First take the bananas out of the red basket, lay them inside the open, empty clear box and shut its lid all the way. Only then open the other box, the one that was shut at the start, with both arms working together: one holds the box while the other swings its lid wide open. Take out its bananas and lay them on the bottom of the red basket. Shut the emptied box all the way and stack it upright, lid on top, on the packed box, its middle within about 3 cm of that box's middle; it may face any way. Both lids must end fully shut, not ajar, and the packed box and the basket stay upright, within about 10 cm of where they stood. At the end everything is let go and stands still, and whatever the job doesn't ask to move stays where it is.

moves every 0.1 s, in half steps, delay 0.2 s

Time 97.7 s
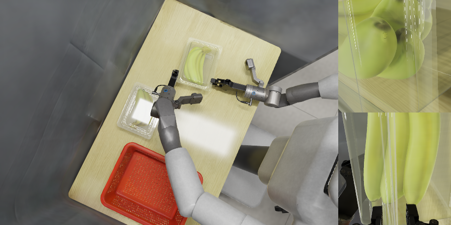C584 R546759311404510528510599497023e670699296 L511763325522562575479578441000e519683208

R490492506500500500508 L553502501500510493500
R490488506500500500514 L555502502500510493500
R490482506499500502511e501500494 L556502503500512493500
R490476506500502504515e502500492 L556502503500512493500
R487474506501502505511 L556502503501512491500
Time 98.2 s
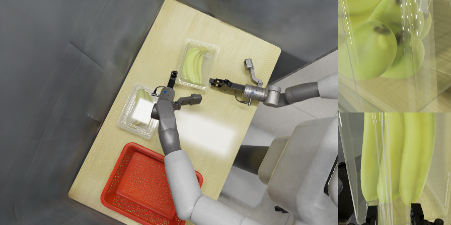C584 R546760311405513527512599497034e670699296 L510763325520563575479578441000e518683207

R485474505502500504515 L556502503501512491500
R488474505501500503511 L558502504500510493500
R488474505501500503515 L560500505500512493500
R488474505501500505510 L559500506502512492500
R503478499501500505505 L546500508502512492500e513512510
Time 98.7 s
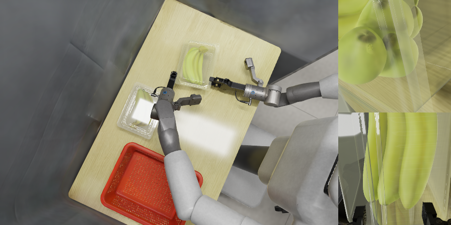C584 R545757311405513528512599496058e671698296 L510763324521563575479578440000e519683207

R519486495 L534502513500510493500
R526488494 L520500514500506493500
R523488492 L501500510
R523496492 L487502506
R515502495 L487502502
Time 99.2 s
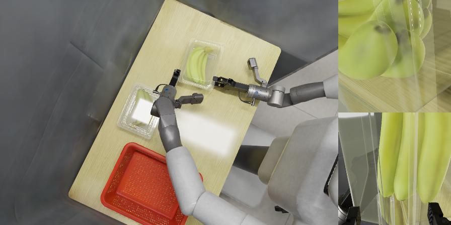C584 R549754310404510528510599497064e673697296 L514763326527562574479579442000e521683210

R512502495 L489500503
R513500494 L488498505
R517502494 L487498506
R516500496 L486498504
R516500496 L486498504
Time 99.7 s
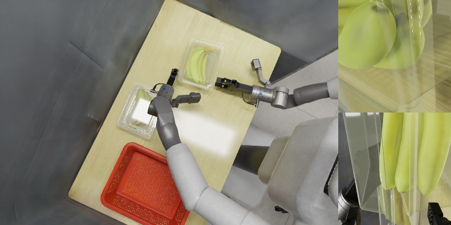C584 R552754309404510528510599497064e676695295 L511763327527562574479579442000e523683214

R509500496 L489498503
R504502498 L496498502
hold
hold
hold
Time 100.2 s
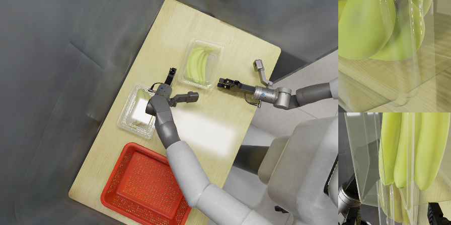C584 R554754308404510528510599497064e677694295 L510763328527562574479579442000e524683215

hold
R503504499500500500488 L495470493499498497500
R504508500500498500488 L493442484500494493500
R504510500498498499492 L491426483501494491500
R503512502500498500486 L499434474497490485500
R503512502500498500487 L498440464496484479500
R503514502501498498480 L498456452494480474500
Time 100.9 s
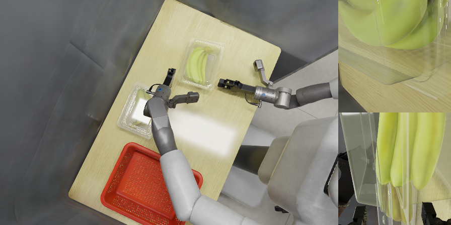C584 R555755308404510527510599497049e677694295 L509752324527562574488578439000e516680203

R503514502500498500486 L502466448494480471500
R504514500500498500480 L511482449492478470500
R504516500500498500486 L515488453492478470500
R492510502500498500491 L529500461493478468500
R481506505 L536508466493478468500e515532451
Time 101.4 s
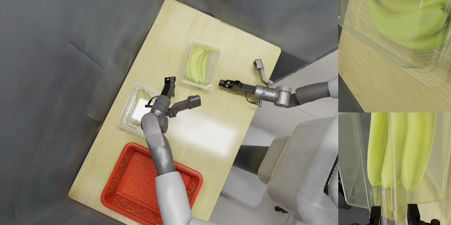C584 R556758309404510525510599498022e676694296 L509745312528560575517574435000e512681188

R474500506 L548518470492478470500e521538456
R475502504 L552520475493476468500
R475502504 L556522475493478468500
R474502506 L553524473491478467500
R483502502498500499484 L552524475490478469500
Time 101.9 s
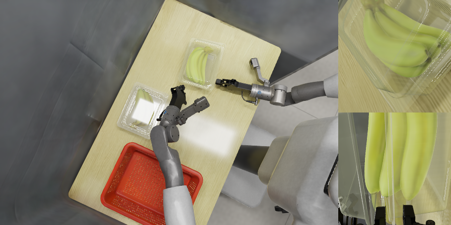C584 R551759311404510525510599498017e673697296 L520748304528557577552558437000e515688177

R494502499498500499484 L551522476492478470500
R499502497500500500492 L551522479493478468500
L546522480492478470500
L529514489495486481500
L526508492496488484500
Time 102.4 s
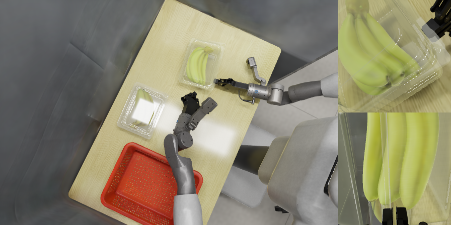C584 R549759311404510525510599498004e672698296 L531754299528556578575538446000e520693170

L524508495495484481500
L526510494495486481500e528524488
L516506496497492489500e520518493
L516504500499492490500
L514504499499492490500
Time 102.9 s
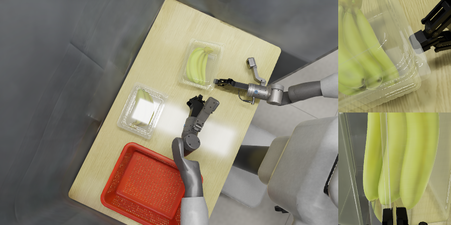C584 R549759311404510525510599498004e671698296 L537756297527556578585524454000e525698167

L517506498498492487500
L516504500497492489500
L516504500497492489500
L513502501499494490500
L506502501500496496500
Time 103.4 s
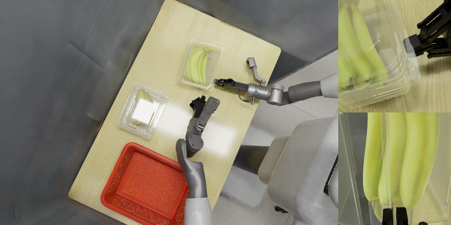C584 R549759311404510525510599498004e671698296 L540758296527555579590515459000e528700166

hold
hold
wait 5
L503498511
L506498522
L507498527
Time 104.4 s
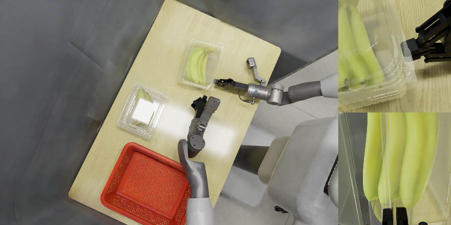C584 R549759311404510525510599498004e671698296 L542758297527554580591512461000e529701167

L506500526
L506500526
L503500527
L499480518499496497500
L496462507500492496500
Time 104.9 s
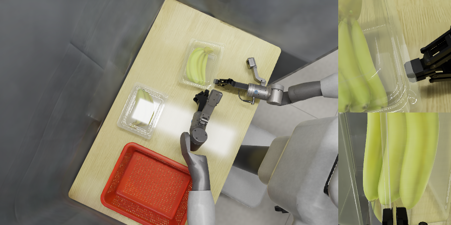C584 R549759311404510525510599498004e671698296 L543757303527554580591512461000e530702172

L487436506503490495500
L480428507503488495500
L468424511505488496500
L460426514506488494500
L447434516505488496500e499500506
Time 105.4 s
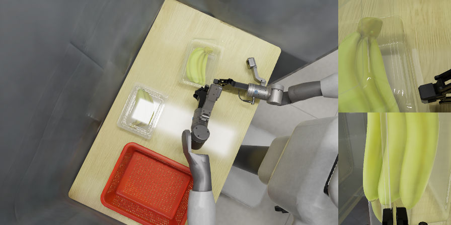C584 R549759311404510525510599498004e671698296 L541745306523553582595508469000e529702172

L442438517505488496500e498500511
L440448520504488493500
L437456521503488495500
L453474514502492497500
L450482515504492498500
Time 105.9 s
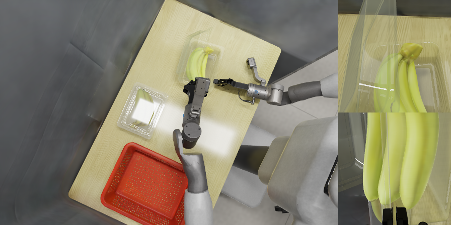C584 R549759311404510525510599498004e671698296 L528731310517549586598504479000e528701174

L438486519503490495500
L449486517502492497500
L447492516502494497500
L439498518502494497500
L445498515503494499500
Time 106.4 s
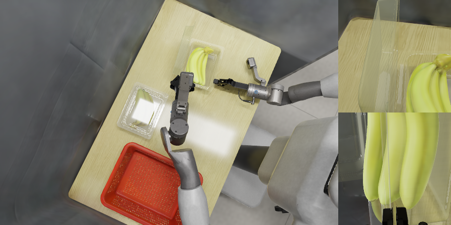C584 R549759311404510525510599498004e671698296 L516726314512546588599501486000e526700178

L466500510
L474504508
L506508497500500500514
L540510486500500500507
L562520485496500500507
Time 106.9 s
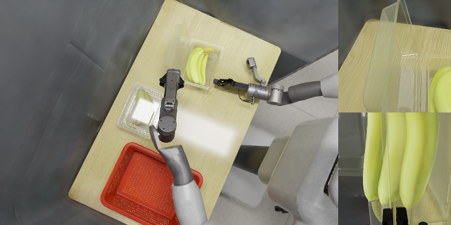C584 R549759311404510525510599498004e671698296 L507727317510545589599500489001e525699181

L561526491495498501500e533528491
L554534506491496504514e533526510
L552542518487494502513
L545542526486496504521
L537540524486496504514
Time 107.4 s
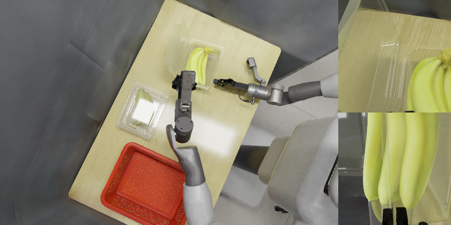C584 R549759311404510525510599498004e671698296 L519733316506550586600502492015e530703180

L526536520488496505509
L516522512494498503500
L514520508495498501513
L511522509493498500513
L516522509493498500509
